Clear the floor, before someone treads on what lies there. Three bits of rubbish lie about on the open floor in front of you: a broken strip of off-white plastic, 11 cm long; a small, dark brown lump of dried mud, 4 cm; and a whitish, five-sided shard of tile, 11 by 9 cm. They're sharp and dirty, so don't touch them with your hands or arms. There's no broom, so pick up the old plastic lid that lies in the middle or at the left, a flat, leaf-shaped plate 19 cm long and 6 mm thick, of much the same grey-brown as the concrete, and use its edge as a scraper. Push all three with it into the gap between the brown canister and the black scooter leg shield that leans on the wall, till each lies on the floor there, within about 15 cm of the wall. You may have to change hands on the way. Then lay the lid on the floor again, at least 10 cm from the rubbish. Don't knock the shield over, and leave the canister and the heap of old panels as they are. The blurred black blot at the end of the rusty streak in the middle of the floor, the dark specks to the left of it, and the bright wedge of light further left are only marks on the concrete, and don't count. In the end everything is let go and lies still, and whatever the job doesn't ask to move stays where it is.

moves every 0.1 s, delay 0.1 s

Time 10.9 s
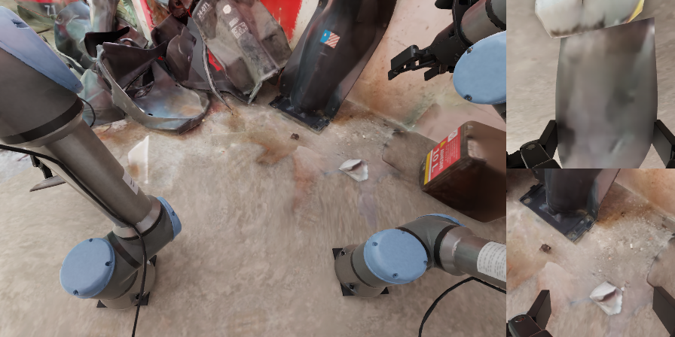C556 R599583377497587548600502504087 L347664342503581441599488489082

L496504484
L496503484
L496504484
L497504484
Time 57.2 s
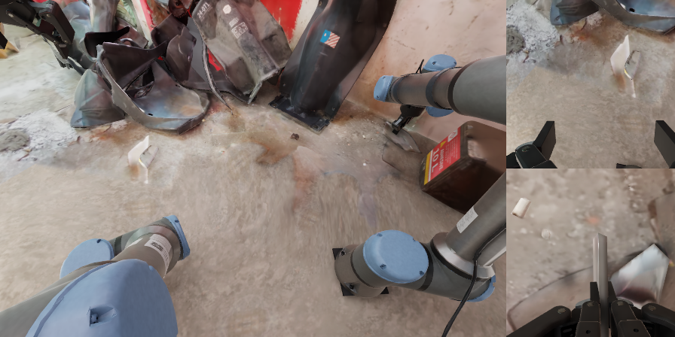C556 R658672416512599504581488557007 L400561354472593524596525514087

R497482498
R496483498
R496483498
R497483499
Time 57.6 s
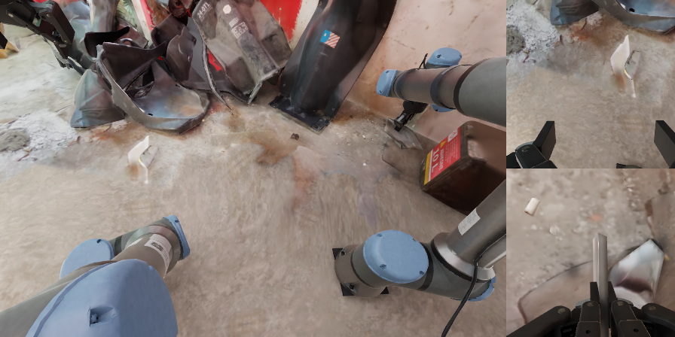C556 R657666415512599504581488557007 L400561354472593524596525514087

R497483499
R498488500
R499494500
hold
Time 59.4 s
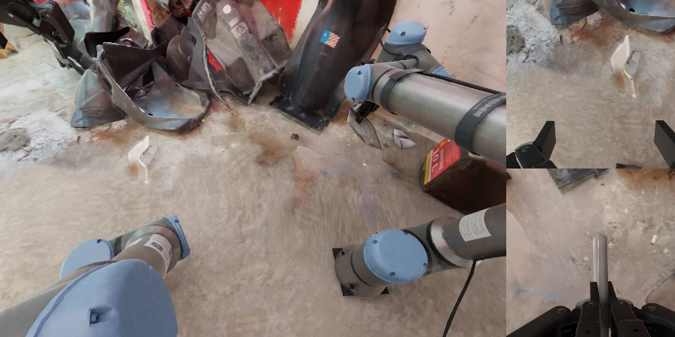C556 R598641398507599511591489541007 L400561354472593524596525514087

R445489450502507504494
R455493454502506504494
R464495458501505504494
R473498465500504503494
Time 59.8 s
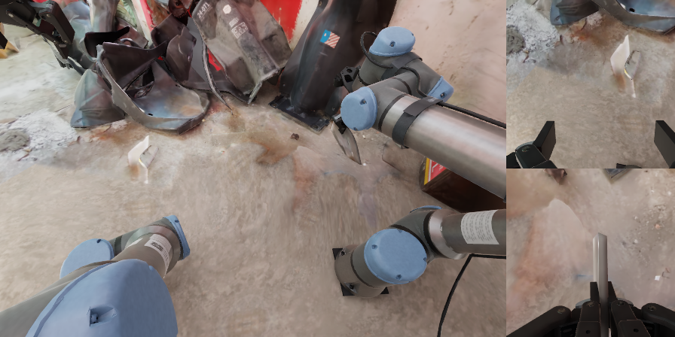C556 R579636380503599513594493533007 L400561354472593524596525514087

R482500473500504502494
R490501484
R496501493
R499501498
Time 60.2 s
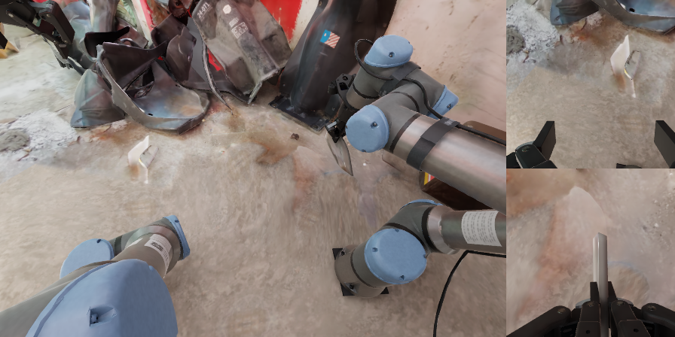C556 R572636371501599513596495529007 L400561354472593524596525514087

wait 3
R497498502
R488494508500501501494
R475487518500503502494
R459482528500504504494
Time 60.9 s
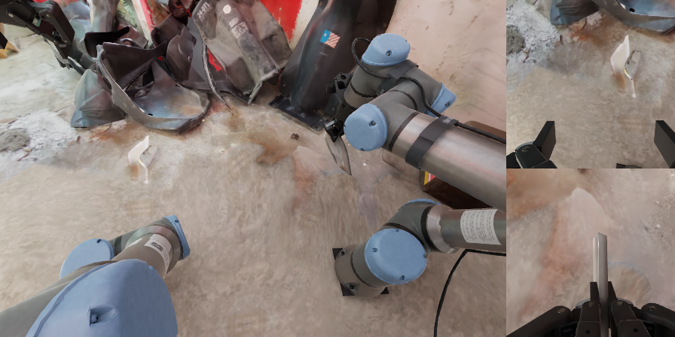C556 R570635373501599513596495528007 L400561354472593524596525514087

R445478536500505504494
R430477541500506505494
R417477545500508505494
R404480547499509506494
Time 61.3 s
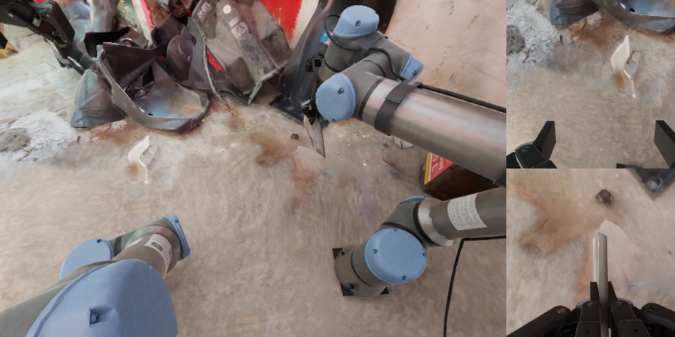C556 R549627386497599513598500521007 L400561354472593524596525514087

R392485547499509506494
R382492544498509506494
R374500539498509506494
R367508533497510507494
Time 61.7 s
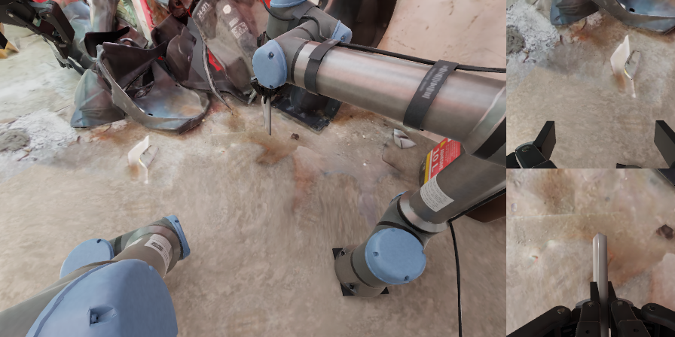C556 R510622402491599512599508510007 L400561354472593524596525514087

R364518524497510507494
R364526515496510506494
R367534505496510506494
R372541496495510505494
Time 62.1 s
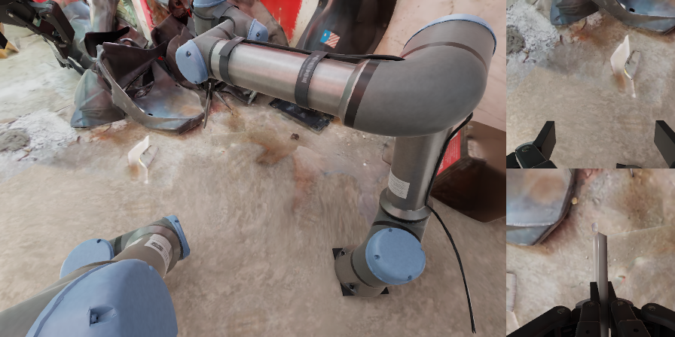C556 R461629411485598510599516496007 L400561354472593524596525514087

R381547487495509505494
R391548481495508505494
R404549476496508504494
R416546474496507504494
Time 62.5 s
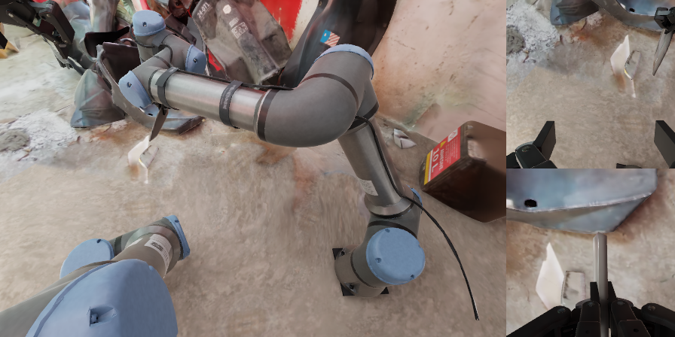C556 R418645406479598506596521484007 L400561354472593524596525514087

R431543474496506503494
R446536476497504502494
R461528481498503501494
R476517488499502501494
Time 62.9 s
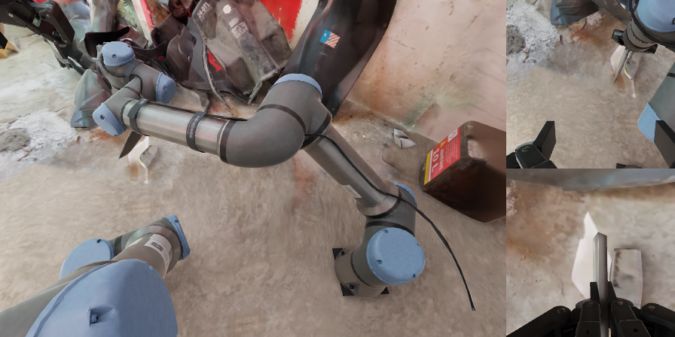C556 R394660397477597504594524476007 L400561354472593524596525514087

R490508495
R497502499
hold
hold
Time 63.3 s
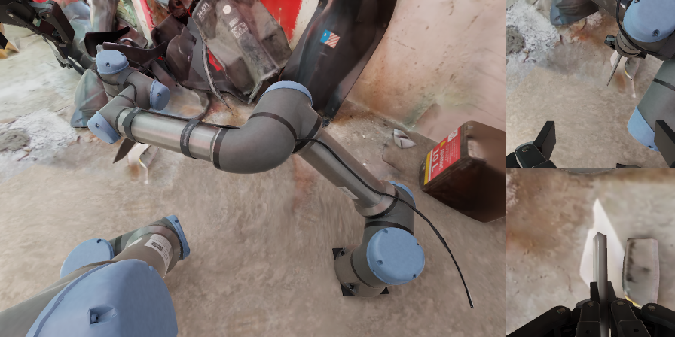C556 R390663395476597503594524475007 L400561354472593524596525514087

hold
R502506499
R504511499500499500494
R506516499
R506512500500498500494
R507513500
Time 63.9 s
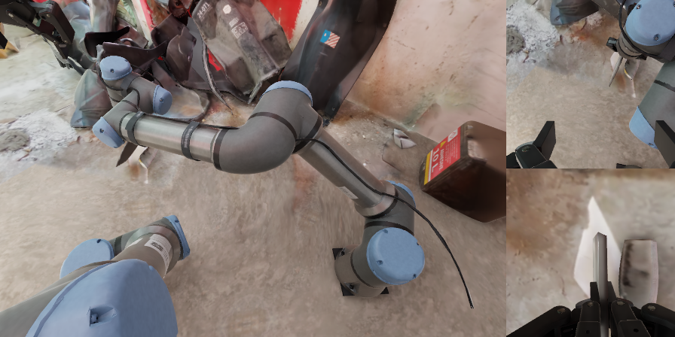C556 R391668394476597503594524476007 L400561354472593524596525514087

R507512500500498500494
R506511500
R510505499
R513500498499500499494
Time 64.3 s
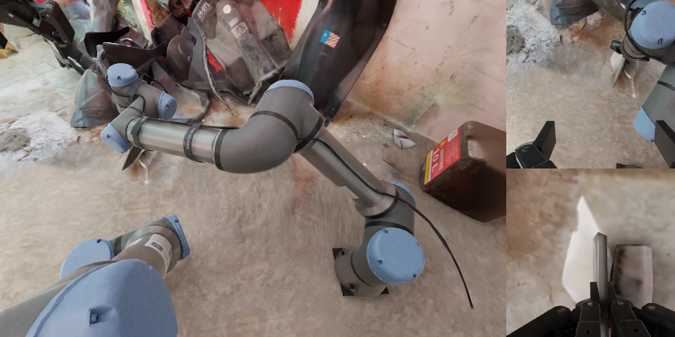C556 R393673394477597502595523478007 L400561354472593524596525514087

R516497497
R517497497499499498494
R518498497500500498494
R517497497500500498494
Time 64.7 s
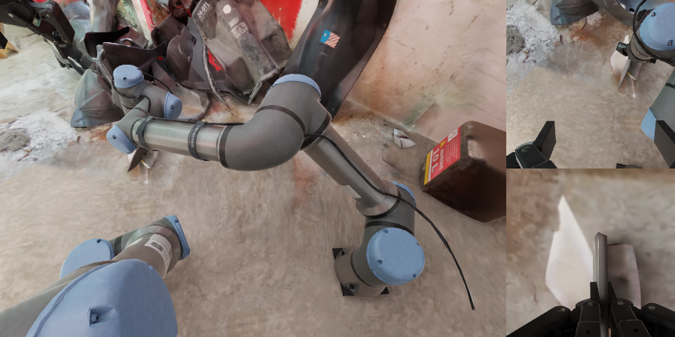C556 R399673393478598501595521478007 L400561354472593524596525514087

R517498498500500498494
R516497497500500498494
R511497499
R512497498500500498494
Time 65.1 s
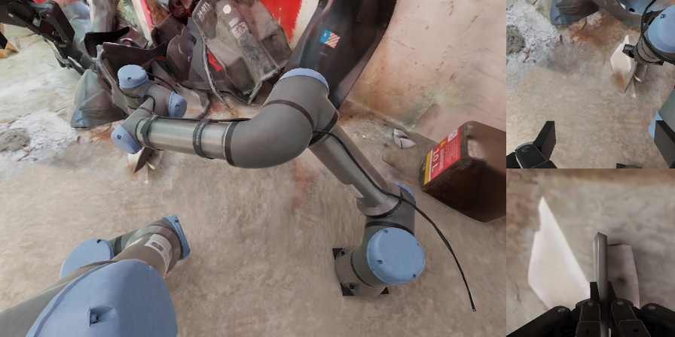C556 R404673392481598501596519478007 L400561354472593524596525514087

R513497498499500497494
R517497497499500497494
R517498498499500497494
R518498497500500497494
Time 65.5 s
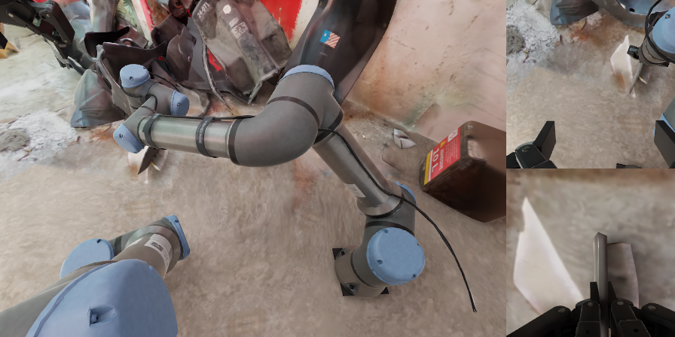C556 R409673390484599500596515478007 L400561354472593524596525514087

R517498497500500496494
R518498497499500496494
R517498497499499497494
R512497498
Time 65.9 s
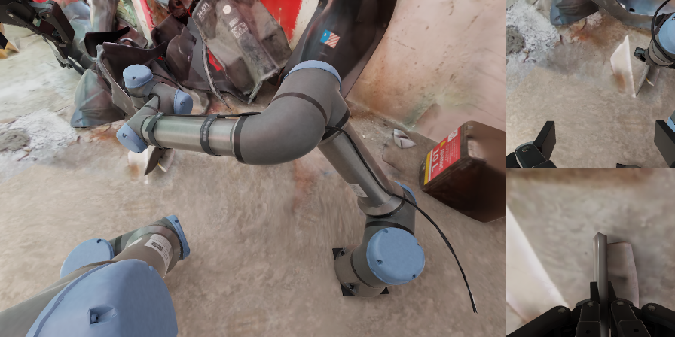C556 R415673389489599499597511478007 L400561354472593524596525514087

R511497498500500498494
R513498498500500497494
R517498497499500496494
R517498497499499497494
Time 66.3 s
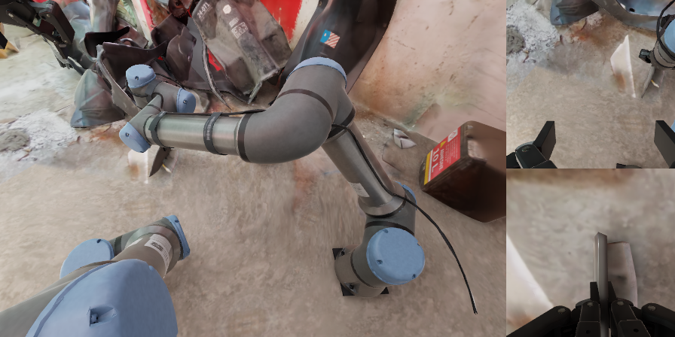C556 R420673388492600498597507478007 L400561354472593524596525514087

R517498497499500497494
R518498497500500497494
R518498497500500497494
R518498497500500497494
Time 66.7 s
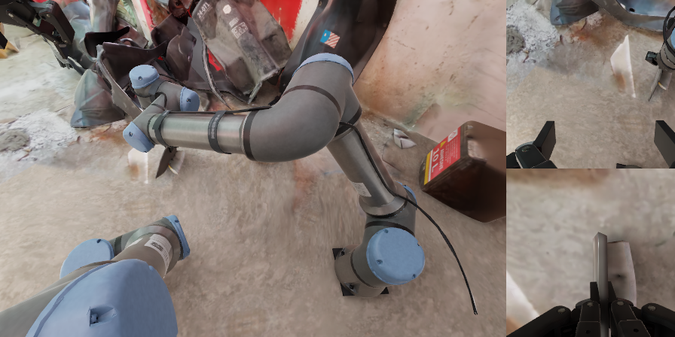C556 R425673387496600497598503479007 L400561354472593524596525514087

R512498498
R512498499
R513498499500499500494
R517498498
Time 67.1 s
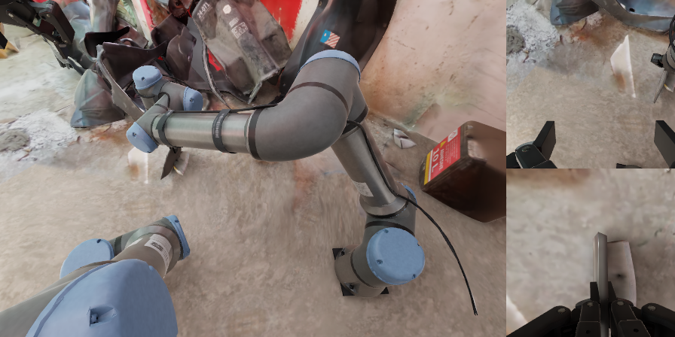C556 R430673386498600497598501479007 L400561354472593524596525514087

R516497497
R517498497500500499494
R517498497
R517498498
